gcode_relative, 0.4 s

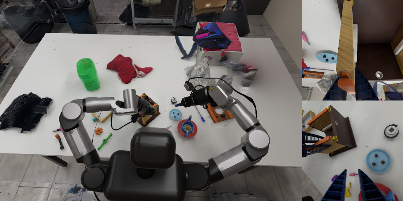R 415 -167 179, 19 60 -78, 47 -75 -46, 22. L 423 -10 116, 38 -37 -85, 68 73 -1, 12. Camera -130 -32 1051, 55 3 -83, 5 -100 0

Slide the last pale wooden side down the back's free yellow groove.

T1 G91 G1 X0.0 Y0.0 Z0.0 A0.0 B0.0 C0.0 S23.1
T2 G91 G1 X-0.5 Y0.2 Z-5.8 A0.0 B0.0 C0.0 S0.0
